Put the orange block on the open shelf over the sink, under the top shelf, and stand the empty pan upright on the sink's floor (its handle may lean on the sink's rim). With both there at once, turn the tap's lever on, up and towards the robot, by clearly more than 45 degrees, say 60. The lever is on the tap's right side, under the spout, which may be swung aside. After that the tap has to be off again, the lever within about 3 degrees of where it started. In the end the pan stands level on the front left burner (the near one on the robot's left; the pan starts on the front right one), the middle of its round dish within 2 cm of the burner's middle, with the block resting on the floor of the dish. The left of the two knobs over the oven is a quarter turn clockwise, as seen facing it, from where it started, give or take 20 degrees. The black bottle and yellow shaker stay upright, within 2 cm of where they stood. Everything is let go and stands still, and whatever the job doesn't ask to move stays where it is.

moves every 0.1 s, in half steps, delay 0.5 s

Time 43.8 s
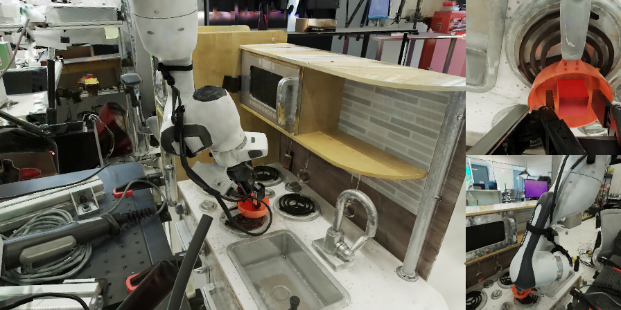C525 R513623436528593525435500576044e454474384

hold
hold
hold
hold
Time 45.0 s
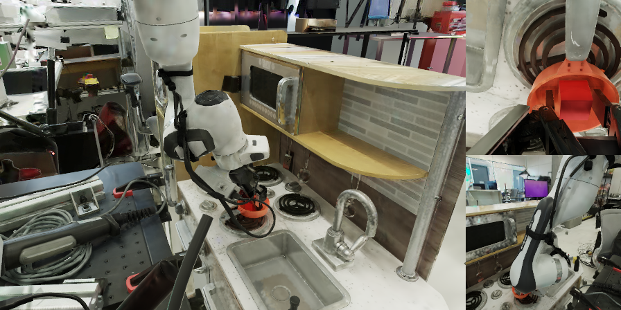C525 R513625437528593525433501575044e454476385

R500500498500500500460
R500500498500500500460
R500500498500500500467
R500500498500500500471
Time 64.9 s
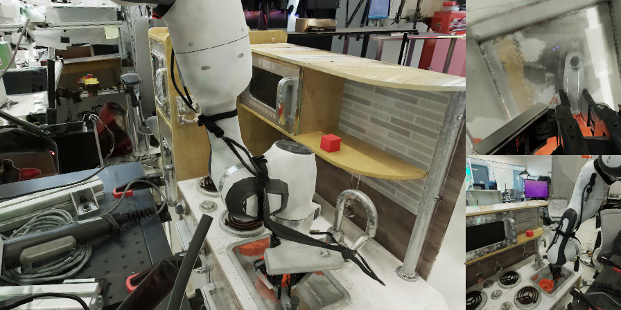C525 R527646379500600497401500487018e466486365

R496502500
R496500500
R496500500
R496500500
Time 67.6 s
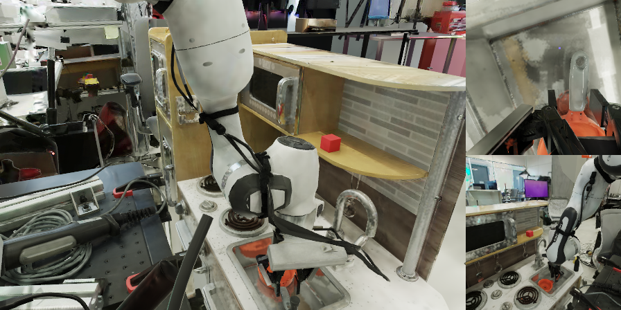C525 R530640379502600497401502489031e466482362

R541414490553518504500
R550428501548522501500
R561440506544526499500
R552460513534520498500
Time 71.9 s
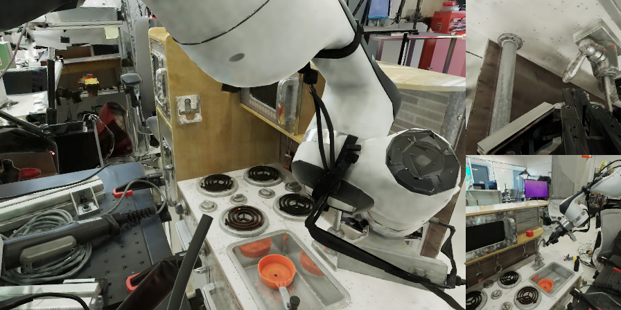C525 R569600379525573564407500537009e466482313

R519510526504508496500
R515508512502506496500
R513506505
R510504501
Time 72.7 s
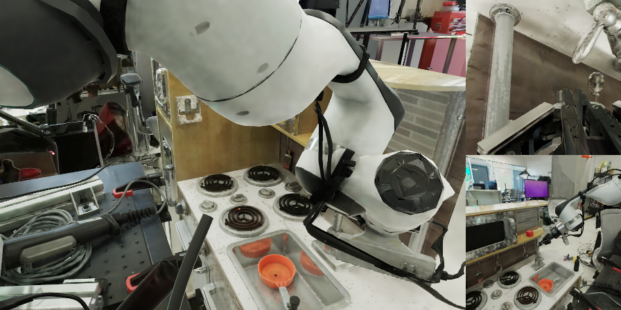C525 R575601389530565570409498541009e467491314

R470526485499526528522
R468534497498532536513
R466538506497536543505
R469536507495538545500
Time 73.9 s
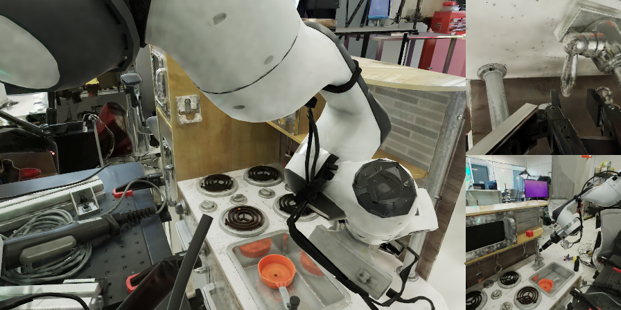C525 R569611389529572563432469566034e469490321

R506520499494504505500
R506524501494504505500
R506524503496504504500
R507524505496504504500
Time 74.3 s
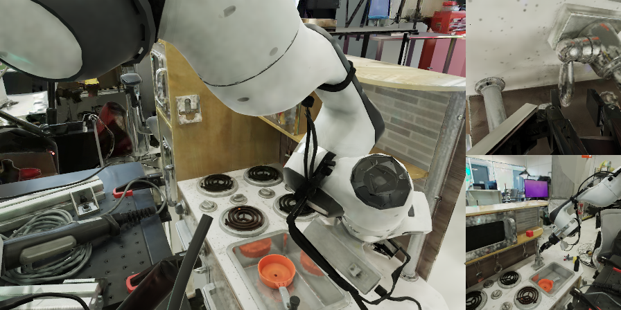C525 R570613391528574561436467569034e470491325

R506522503496504504500
R504518500496504504500
R504512496496502504500
R503510494496502502500
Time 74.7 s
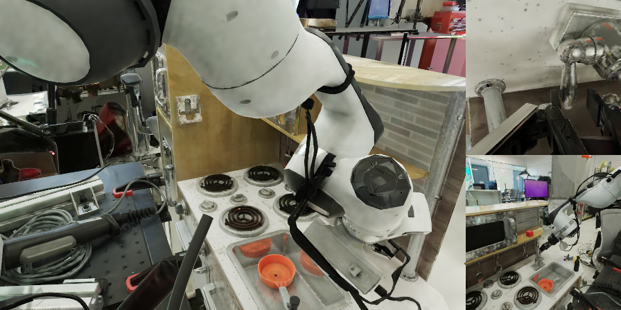C525 R570615392528574561436467569034e470492327

R501508492496502504500
R499508494496502504500
R500508496
R498504498
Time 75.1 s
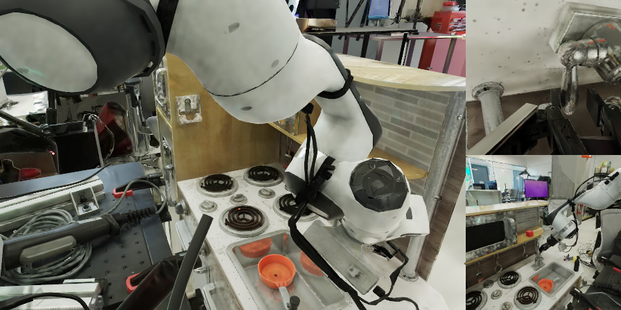C525 R571617393528574561436467570034e470494328

hold
hold
hold
hold
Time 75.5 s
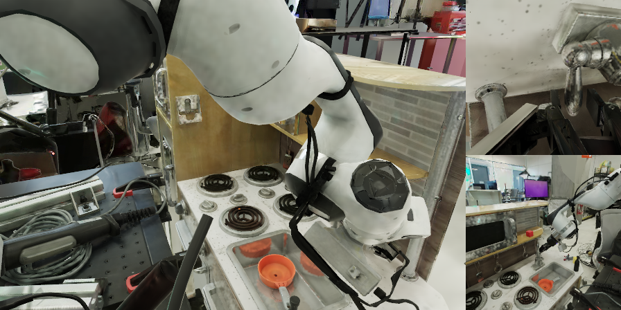C525 R571617392528575560438467571034e470494329

hold
hold
hold
R498498500500500500467
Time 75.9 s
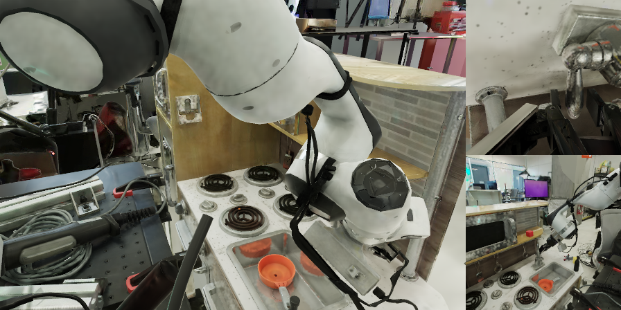C525 R571618392528575560438467571034e471494330

R498498500500500500467
R498498500500500500469
R498498498500500500478
R502498496498500498482
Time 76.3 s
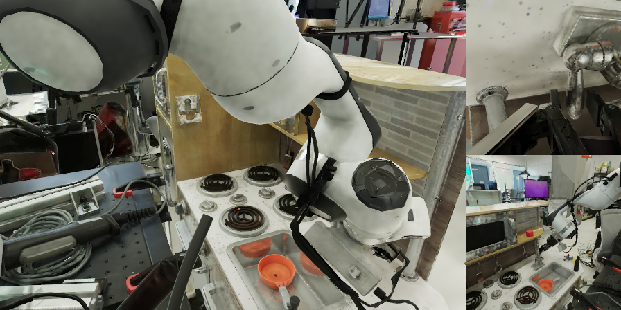C525 R571618392528575560438467571034e471494330

R500498496498500498482
R502498496498500498482
R500498496
R500498496
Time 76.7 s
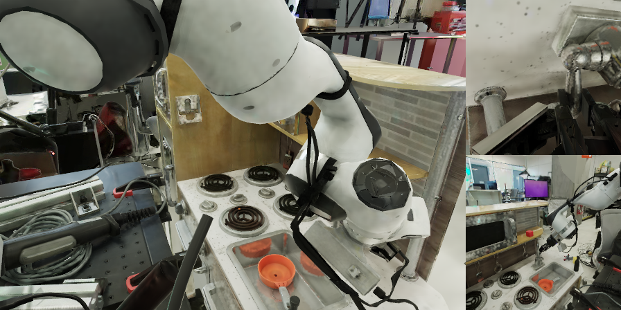C525 R571618392527575560437467571019e471494329

R500498496
R502498496
R495492494497494494490
R491486491495488488490
R485482488492480483490
R480478486492476481490
R476478484492472479490
R472480483491470477490
R472482483491468475490
R470484483489464473490
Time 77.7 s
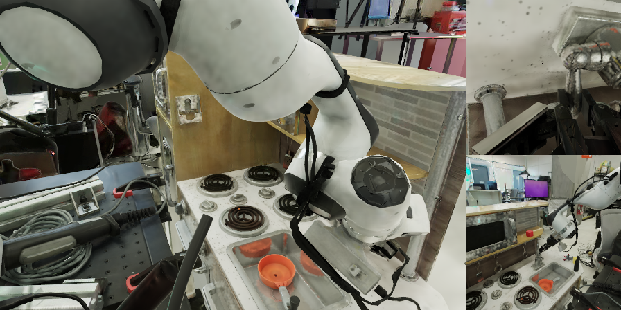C525 R570617392528576559433472568019e470493328

R470486483489460469490
R470490483486458467490
R470492483486456467490
R472496485486456465490
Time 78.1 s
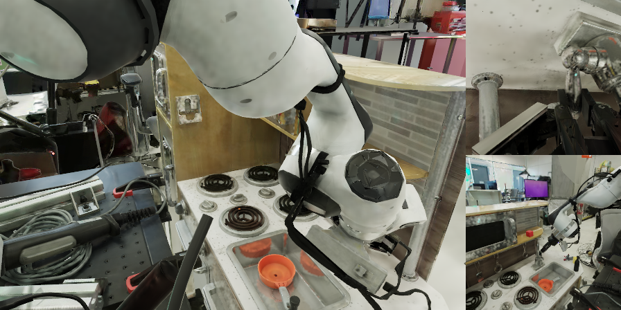C525 R567615391528576559423482561019e470490325

R477496488489460469490
R481498492491466473490
R487498495494476483490
R494498499499486490490
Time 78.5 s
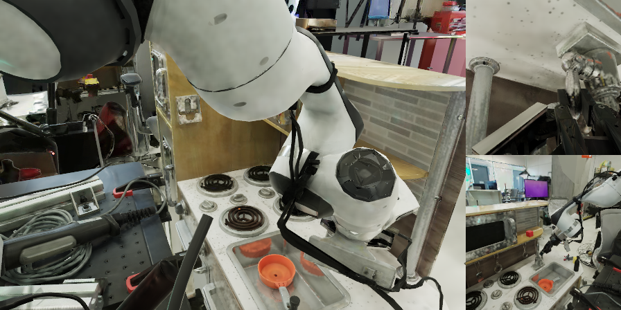C525 R564614389528576559411498545019e468489319

R498496502501492494490
R498496502502494496490
R498496502502496496490
R500496502
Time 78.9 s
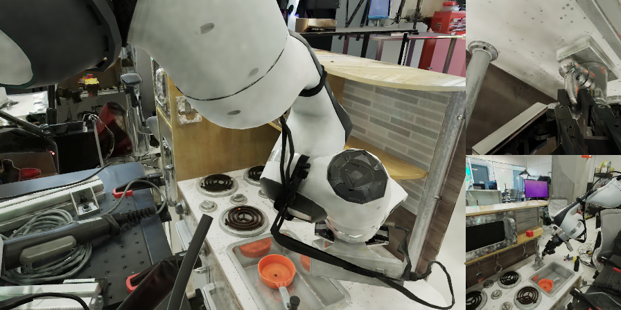C525 R561614387528576558405512529019e467489316

R500496502
R500496504
R500496504504500500520
R502496504504500500520
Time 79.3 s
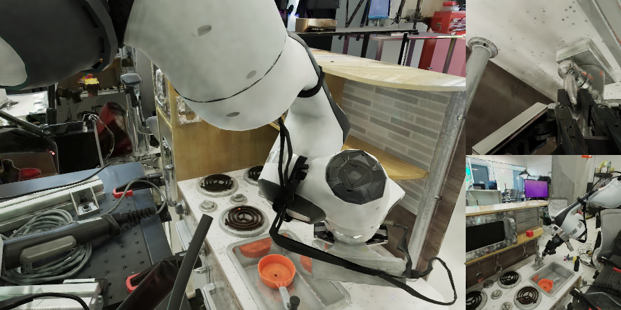C525 R561614387528577558405514527019e467489315

R502496504504500500520
R500500504502500502519
R497506506500500502510
R497510508
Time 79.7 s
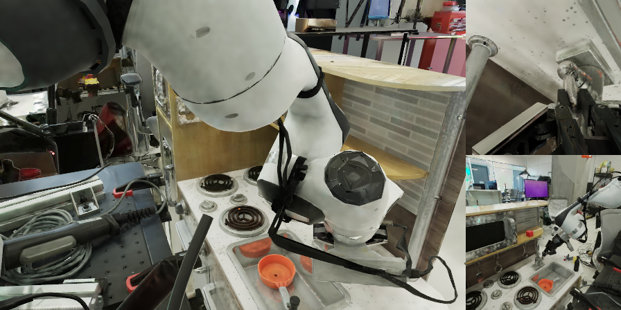C525 R560614386528576558405515525019e467489314

R497508508
R501508506
R502506504
R504506500
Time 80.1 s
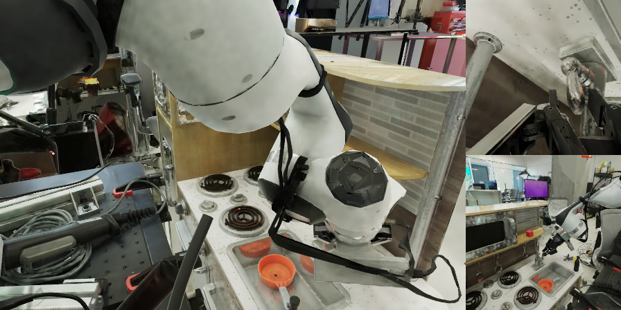C525 R561612386529575559405516526039e467489313

R506504497
R506504495
R506504495
R502504486
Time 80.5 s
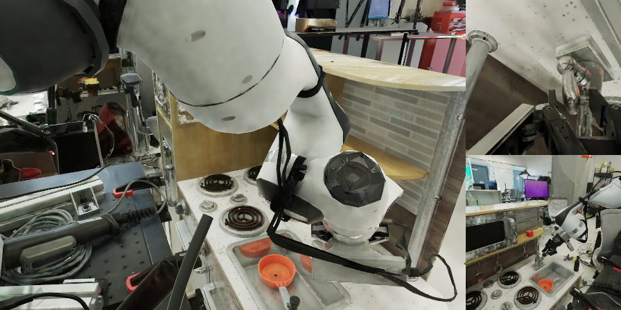C525 R560613387528575560404515525039e467489313

R500504478
R498502480
R494500479
R492498479
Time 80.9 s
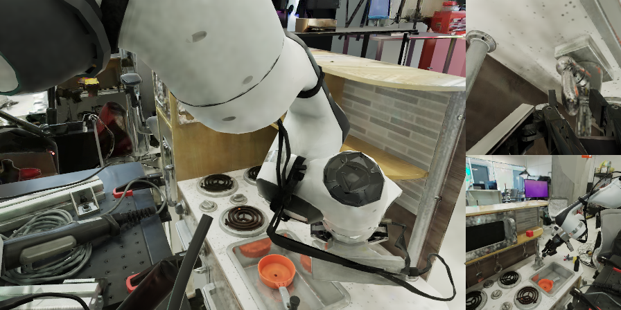C525 R560613387528575560404516525039e467489313

R491498477
R490498481
R488498481
R486498481
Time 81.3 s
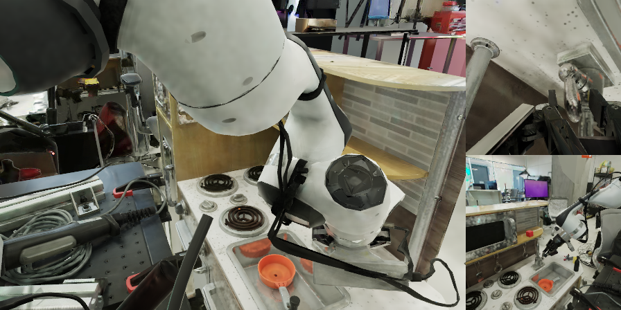C525 R561614385528576559405515526039e467489313

R484498482
R484498486
R483498490
R483496496
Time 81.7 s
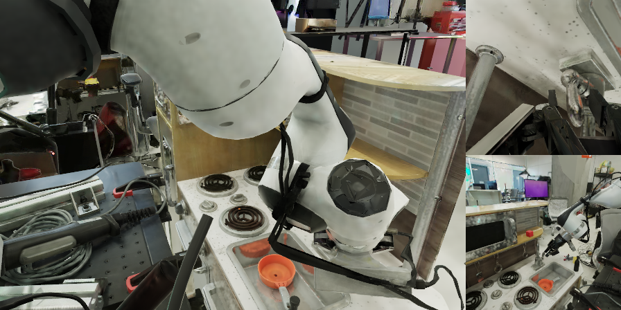C525 R561614382528576559405515527039e466489312

R484496498
R484496500
R484496500
R486494500
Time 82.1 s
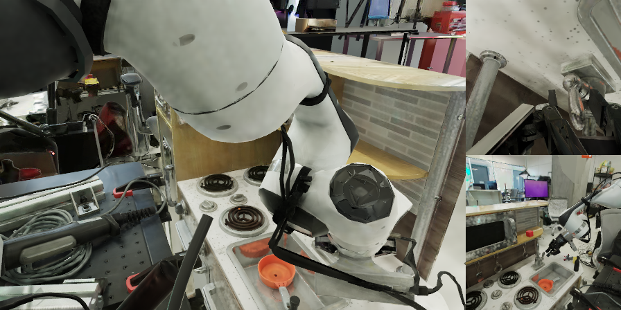C525 R561614379529576559405514528039e466489311

R492492499
R496490500
R500490502
R500494502
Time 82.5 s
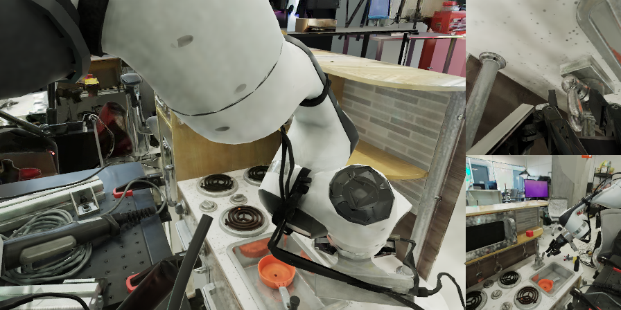C525 R560615379528576559405514527039e465489310

R502496500
hold
hold
hold
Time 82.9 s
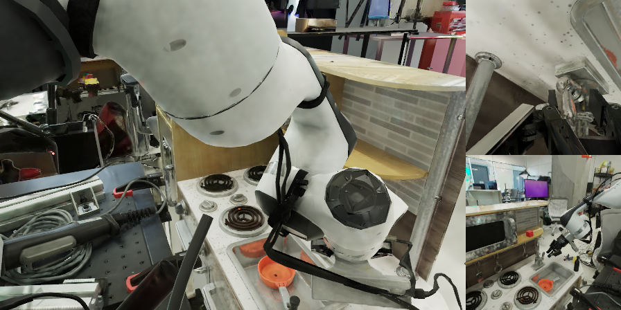C525 R559614379528575560405515526039e465489309

hold
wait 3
R500502500500502502471
R500502500500502502471
R500502500500502502473
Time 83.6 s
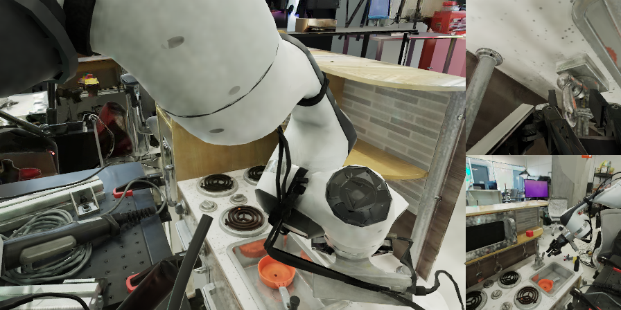C525 R559614379528575560404515525039e465489308

R500502500500502502482
R500502500500502500491
hold
hold
hold
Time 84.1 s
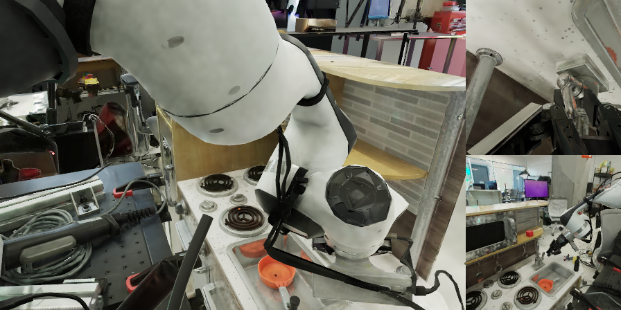C525 R559614379528575560405515526018e465489308

hold
hold
hold
hold
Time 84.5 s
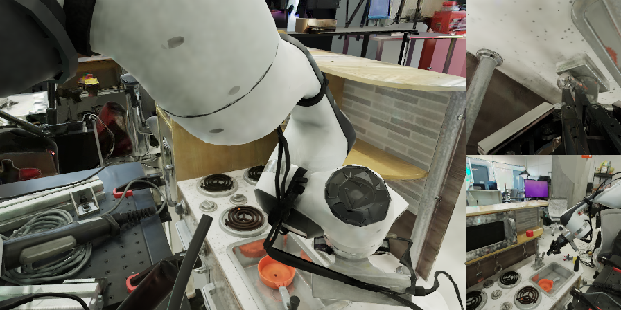C525 R559614379528575560405515526009e465489308

R503500510503506506500
R506498517505512512500
R511496523508522519500
R515496525511530525500
R520494522513536529500
R526494517513540531500
R530498515514542533500
R532500517516540533500
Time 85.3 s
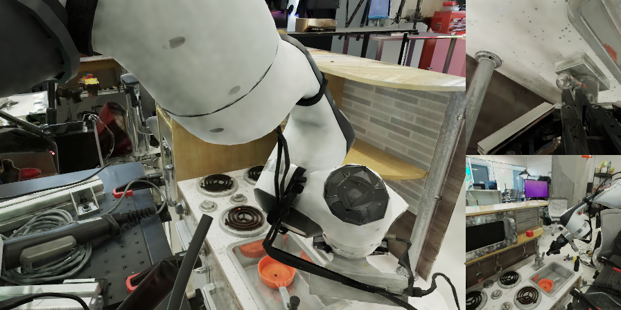C525 R558614381528575560406510531009e465488310

R532504519515538531500
R534504518515534529500
R532508517513528525500
R532510517513524523500
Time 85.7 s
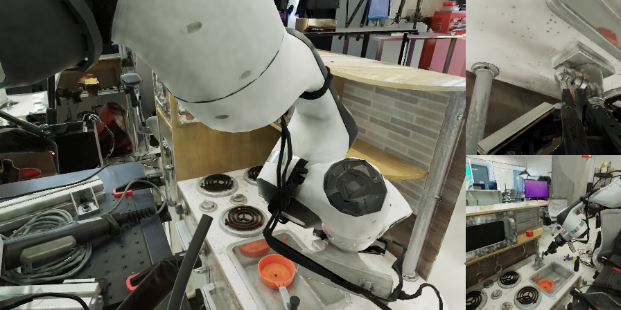C525 R560613384529575559413494550009e467488314

R528512515510520519500
R526514515510518517500
R524516514509514513500
R522518514507510509500
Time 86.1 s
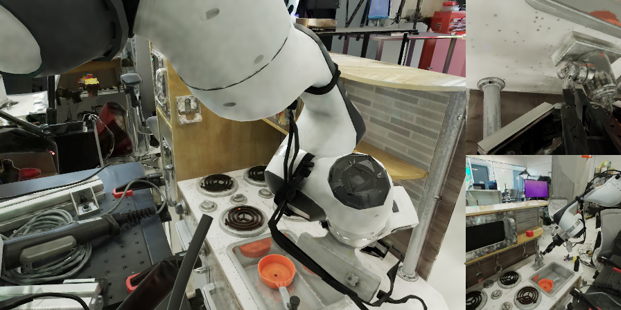C525 R564614386529576558427478565009e468488320

R521520512507506505500
R521522512506504503500
R517522510506502503500
R515518508506500503500
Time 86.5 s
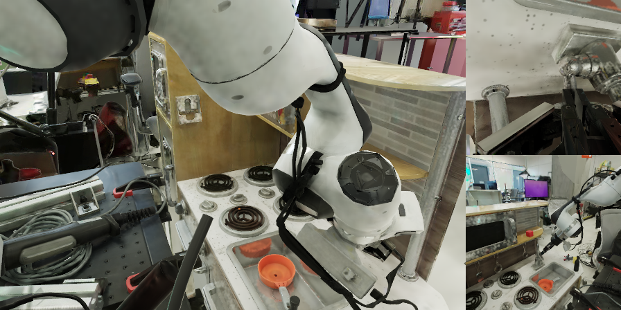C525 R566615387528576558435471570009e469488323

R511516507
R511512507
R509512507
R509514507
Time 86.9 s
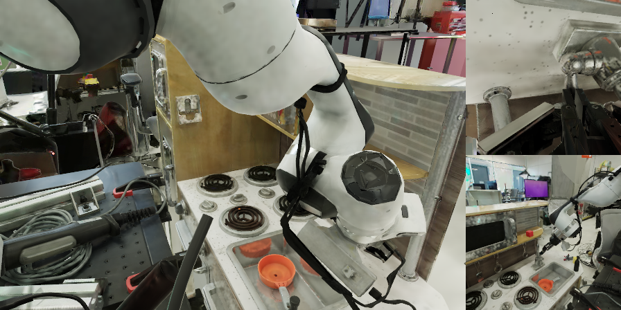C525 R568616388529577558437469572009e470489325

R502502500
R497490492
R499474488501494492529
R500458486500488484529
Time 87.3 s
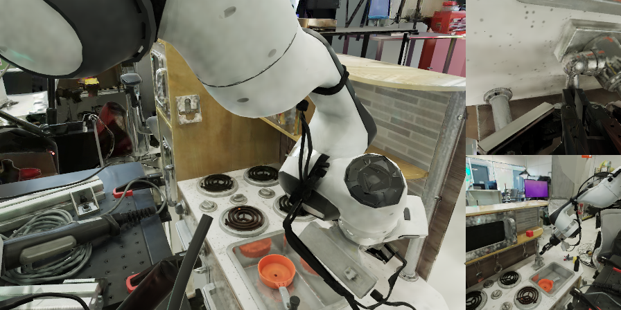C525 R568616388528576558437468571009e470490325

R507444487499478474527
R511434493498470466518
R512430497496464462510
R512432501496462460500
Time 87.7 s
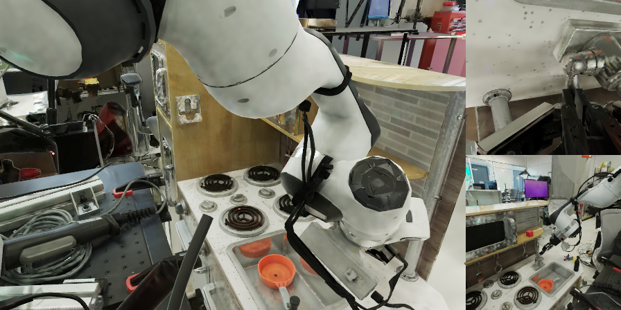C525 R568616388527576559437468570016e470490324

R510434503496462460500
R511434505496460460500
R509450513496464466500
R510466519499470472500
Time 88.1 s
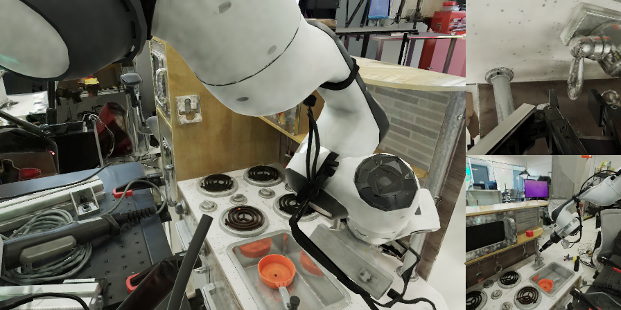C525 R572608387531572562425478562039e469489321

R509486523500480482500
R509500523501486488500
R510506521501490490500
R512506517501492492500
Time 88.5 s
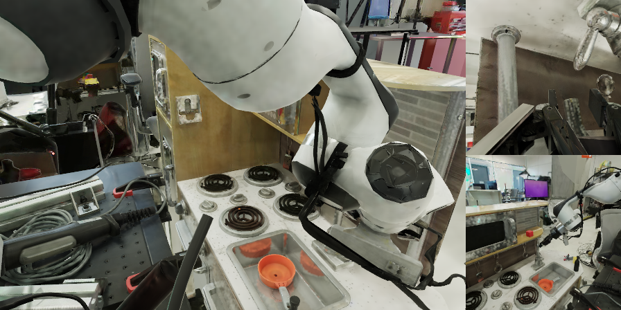C525 R576601388533568566413493550039e468489317

R514506517501494492500
R516506514501494492500
R516506514501496494500
R515502512501496494500
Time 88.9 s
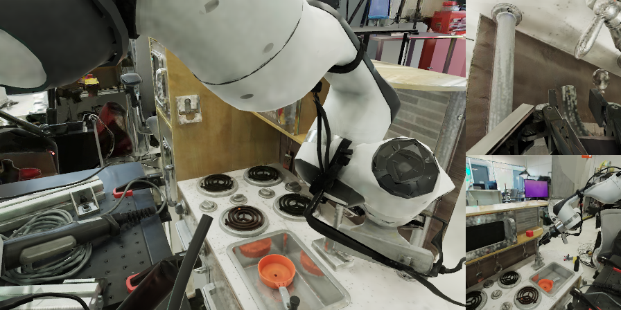C525 R576601390532567567411497545039e468489317

R513500509501496494500
R511496505501496494500
R508494501501496494500
R508494499501496494500
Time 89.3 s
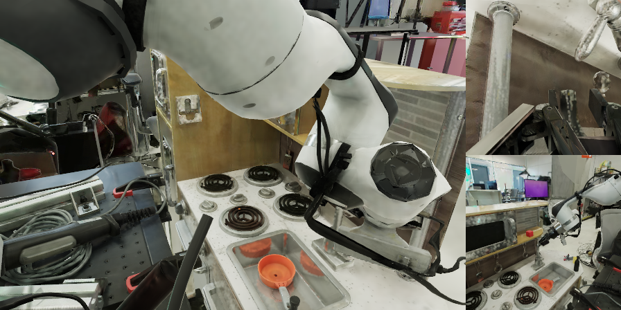C525 R576602392532567567411497545039e468492318

R508494501501494494500
R506494501502496496500
R504494502
R500496500
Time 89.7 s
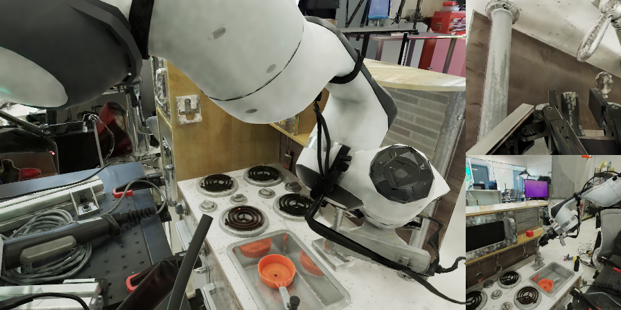C525 R577603393532567567411498545039e469493319

hold
hold
hold
hold
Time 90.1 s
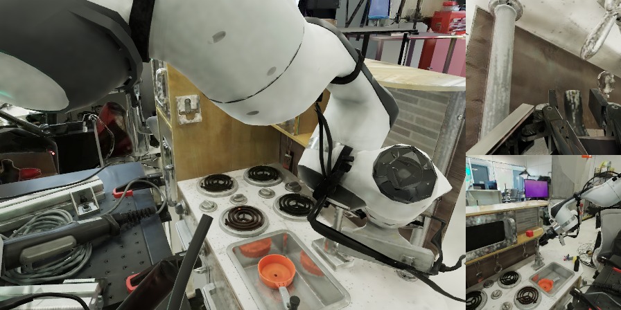C525 R578603393532566568410499543039e469494319

hold
hold
R498500500500500500462
R498500500498500500462
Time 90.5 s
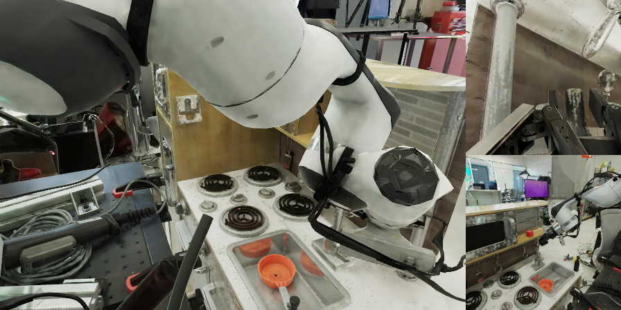C525 R578602393532565568410499543039e469494319

R498500500498500500464
R498500500498500500474
R500500498498500500481
R500500498498500500481
R500500498498500500481
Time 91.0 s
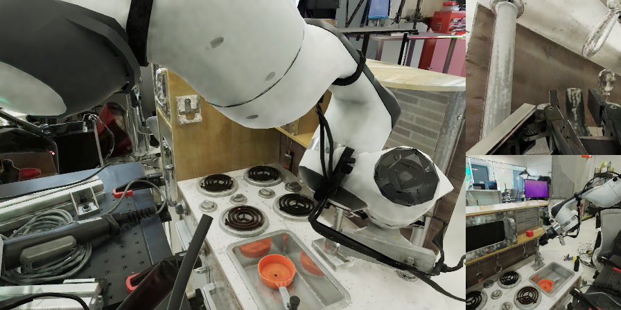C525 R578602393532565569410499543027e469494319

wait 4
R494500485496500500490
R489500473492498503490
R482500460488496505490
R474502448485494508490
R466500441483494510490
R459500440483494510490
R453500441483492510490
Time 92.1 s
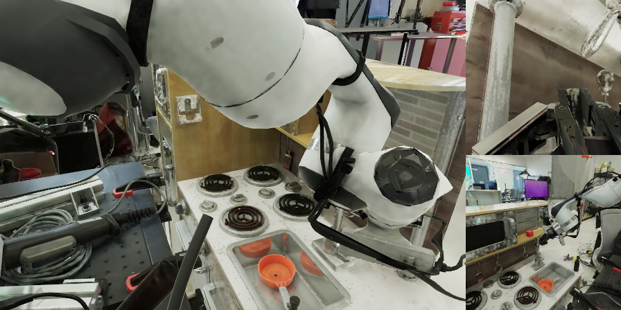C525 R578602393532565569409500542019e469493319

R448500443483492510490
R446500449485492510490
R447500455487494509490
R454500467491494507490
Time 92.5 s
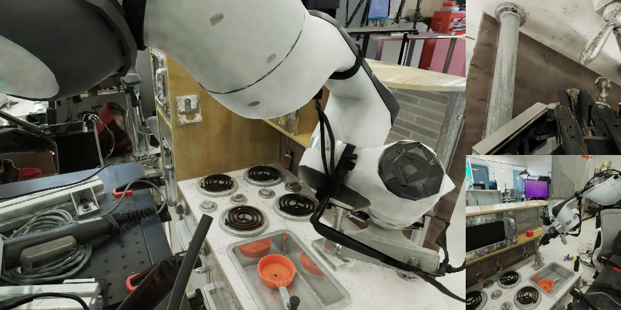C525 R576603389530570565409501541019e468490318

R463500476495496507490
R470500481497496506490
R472500485496496504490
R474500487496496504490
